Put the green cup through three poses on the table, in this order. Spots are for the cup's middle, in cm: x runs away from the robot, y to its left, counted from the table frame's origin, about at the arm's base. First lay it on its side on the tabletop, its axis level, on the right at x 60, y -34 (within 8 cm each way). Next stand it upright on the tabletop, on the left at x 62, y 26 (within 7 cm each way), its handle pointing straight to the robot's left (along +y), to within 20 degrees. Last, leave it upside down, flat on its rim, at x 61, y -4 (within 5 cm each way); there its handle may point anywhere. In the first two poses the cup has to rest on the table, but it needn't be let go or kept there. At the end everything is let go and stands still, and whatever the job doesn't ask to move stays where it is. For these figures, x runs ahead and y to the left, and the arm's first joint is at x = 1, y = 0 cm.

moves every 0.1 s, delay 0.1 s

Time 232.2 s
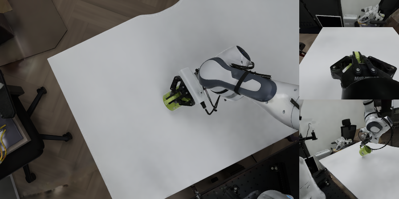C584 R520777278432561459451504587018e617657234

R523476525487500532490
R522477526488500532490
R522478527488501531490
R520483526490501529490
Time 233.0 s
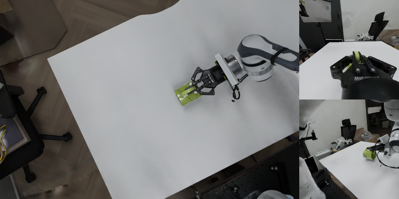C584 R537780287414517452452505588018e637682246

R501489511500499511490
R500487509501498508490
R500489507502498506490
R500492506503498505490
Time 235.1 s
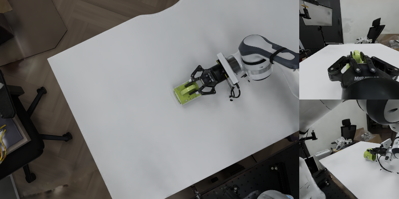C584 R538785289412508452453504588038e638692248

R502491499515497481500
R503487497516496477500
R505486496517496474500
R507487494516497472500
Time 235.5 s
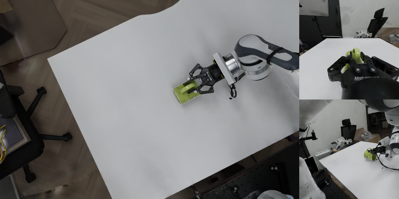C584 R536787291415526455453501588039e634684247

R509487493516497472500
R511488492515497472500
R511488492515498472500
R511488492515498473500
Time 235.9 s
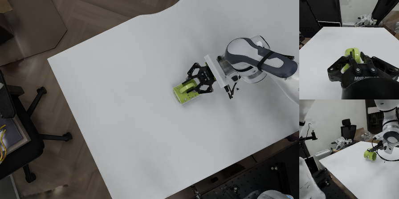C584 R536787292426554460452500588039e626669242

R511488492515498473500
R511488493514498473500
R511487493514499474500
R511487494514499474500
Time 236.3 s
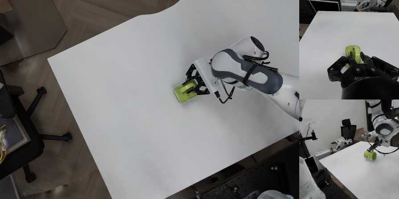C584 R537788292443576468452501588039e616658235

R510487494514499474500
R510487495514499474500
R509487495514499475500
R509487496514500476500
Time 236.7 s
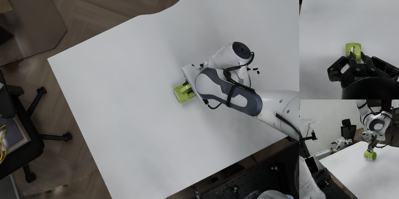C584 R539788292466592479451501587039e606651227

R509487496514500476500
R509488497514500476500
R508488497514500476500
R507488498514500477500
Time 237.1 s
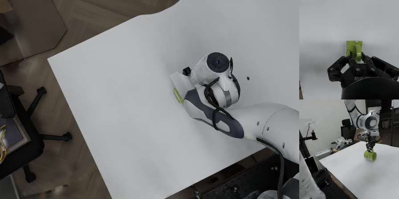C584 R540788292491599493451502587039e596648220

R506488498514500477500
R507488498514500477500
R507488499513500476500
R507489500512500476500
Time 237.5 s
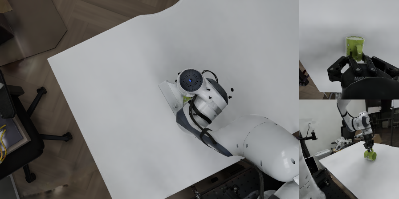C584 R541788291515599508451500587039e586648213

R505491503512500476500
R504493505511500479500
R503495507510500481500
R502496507507501487500
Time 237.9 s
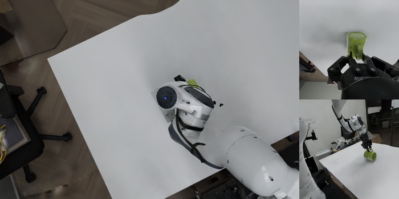C584 R542786290536591520451500587039e578650208

R502496507504501492500
R502495507501500496500
R503493506
R503492505
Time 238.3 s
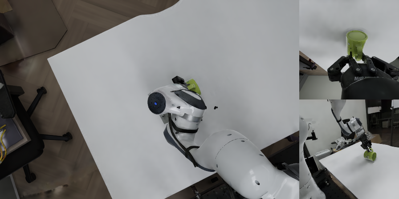C584 R542787291542587524451500587039e574653206

R502492503
R501494502
R501496501
R501498499
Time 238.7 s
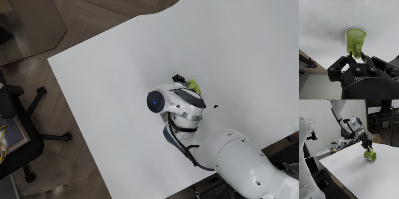C584 R543786292544587524452500587039e574653207

hold
hold
hold
R500500499500500500462
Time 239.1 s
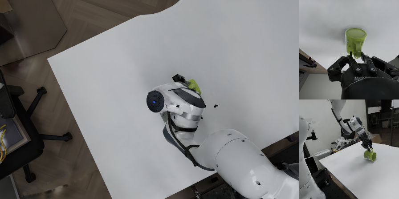C584 R543786292544586524451500587039e574653207

R500499499500500500462
R500499499500500500465
R500499499500500500475
R500499499500501500482
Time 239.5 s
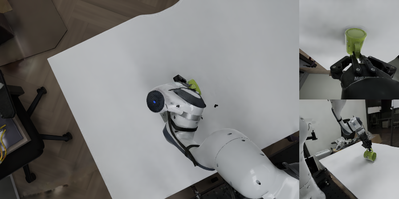C584 R543786292544586524451501587018e574653207

R500499499500501500482
R500499499500501500482
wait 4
R502489501499500503490
R504479503498500505490
R509472506495500510490
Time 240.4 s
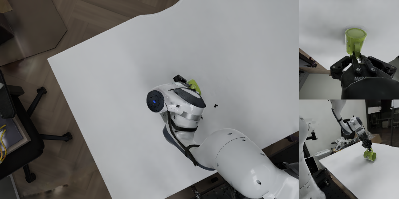C584 R543785292544587524451501587018e575652207

R514469506492500515490
R518472507488500521490
R521476508487499525490
R521484509487499527490
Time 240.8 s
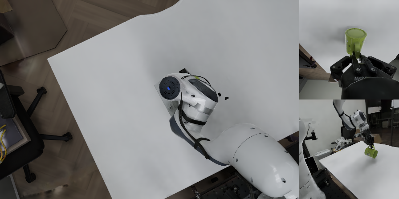C584 R546778295536592518452502588018e582647208

R521490509488498527490
R519497509488498527490
R517501509489499527490
R515505511489499527490
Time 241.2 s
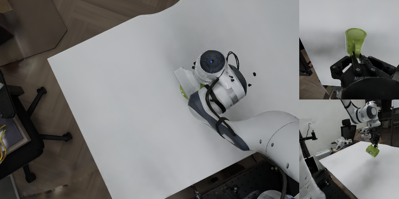C584 R554774299508600501452504588018e596642212

R515506512490500527490
R514509513489500526490
R514512513488500526490
R512516515488500526490
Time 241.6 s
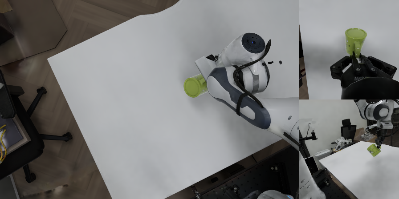C584 R561775302482598488451502587018e605643218

R509519519488501526490
R508522520488501526490
R507523521487501526490
R506525521487501527490
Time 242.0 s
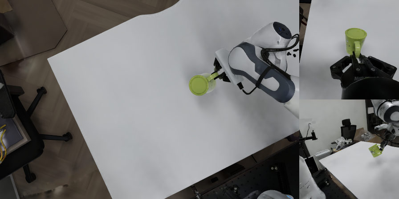C584 R566778304460588475450502587018e614648226

R506527521487502527490
R504528521487502526490
R503529520487502525490
R501531519488502523490
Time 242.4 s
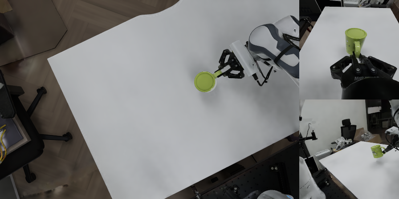C584 R570783306440572464449501586018e623660237

R499532517490502520490
R497534515492503516490
R496533512494503513490
R495527510495502509490
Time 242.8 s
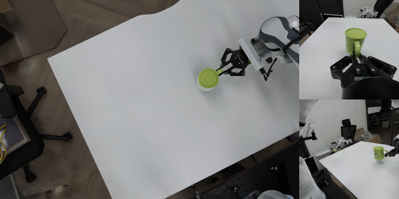C584 R572790309429556458449500586018e630675245

R494524508496502506490
R494520507497502504490
R495519505498502503490
R496518503498502502490
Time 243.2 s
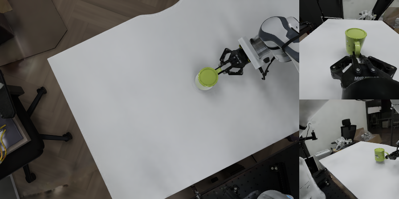C584 R571795311426552457449499586018e631683247

R496519501498502502490
R497517500498502502490
R497518500498502502490
R497518500498502501490
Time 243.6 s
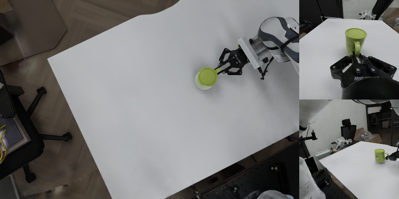C584 R571797311426552457450499586018e631685248

R497516500498502501490
R497514500498502501490
R497513500498502501490
R497512500498502501490
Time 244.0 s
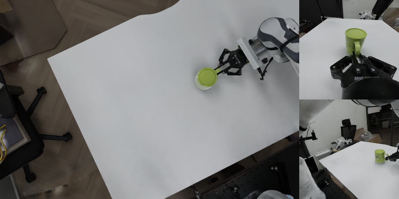C584 R571798311426551457450499586018e631687248

R497511500498502501490
R497510500
R498508500
R499505501
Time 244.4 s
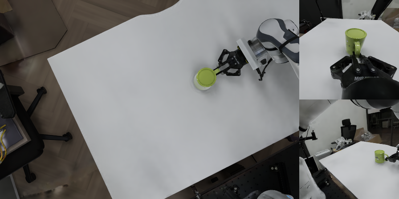C584 R571801311424550458451499587018e631688249

hold
hold
hold
hold
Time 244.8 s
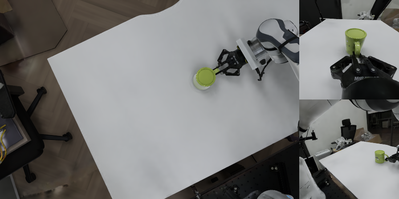C584 R570801312424549458451499587018e631690249

hold
hold
hold
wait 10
R500500499500500499540
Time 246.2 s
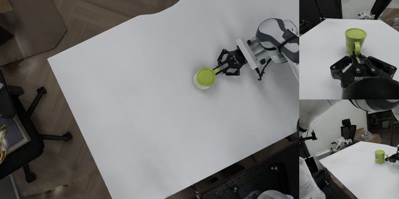C584 R570801312424549458451500587018e631690249

R500500500500500499540
R505496503500500499540
R509492506500500500540
R518481511500500500540
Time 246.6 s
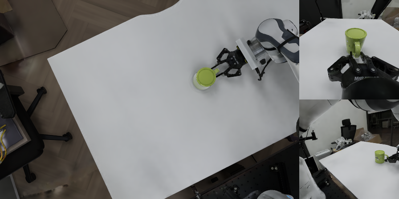C584 R571801312425550458451500587043e631689249

R526471515500500500540
R529459518500500501531
R530450518500499501522
R525450514499499501512
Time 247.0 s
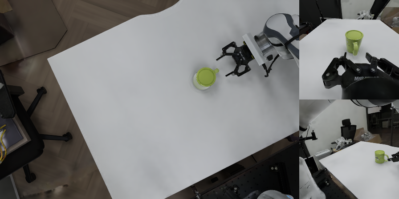C584 R576794315425551458452500588082e632687248

R520453509
R513470504
R508484501
R505495499
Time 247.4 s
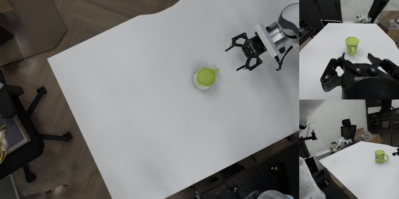C584 R581781319424550459452500588089e634681246

R504500498
R504501498
R504501498
R503500499
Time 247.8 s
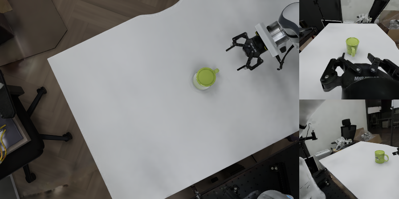C584 R582781318425551458452501587089e634681246

R502500501
R501499502
R500500503
R499501503
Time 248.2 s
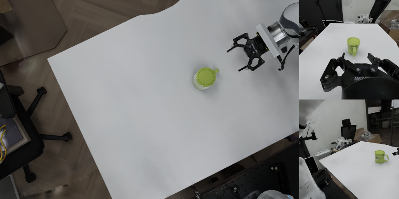C584 R583780318425550457451501587089e635681246

R498501503
R498501502
hold
hold
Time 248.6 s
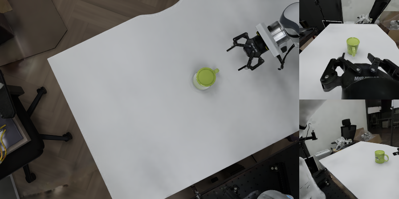C584 R582781318425550457451501587089e635682246

hold
hold
hold
hold
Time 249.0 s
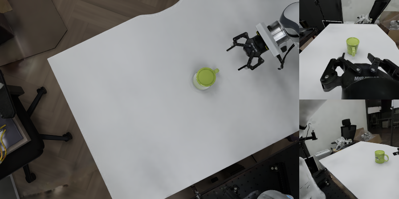C584 R582781319425550457451501587089e635682247

hold
hold
hold
hold
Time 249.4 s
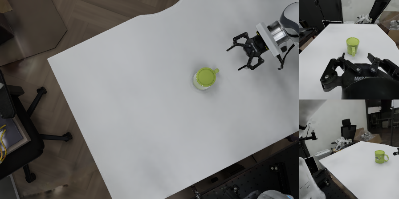C584 R582781319425550457451501587089e635682247

hold
hold
hold
hold
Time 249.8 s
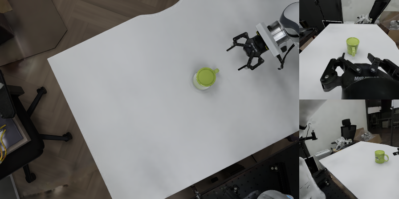C584 R582781319425550457451501587089e635682247

hold
hold
hold
hold
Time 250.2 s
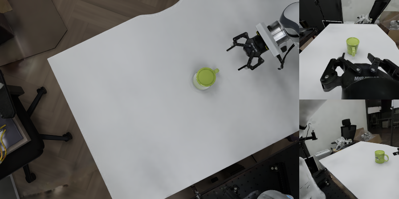C584 R582781319425550457451501587089e635682247

done
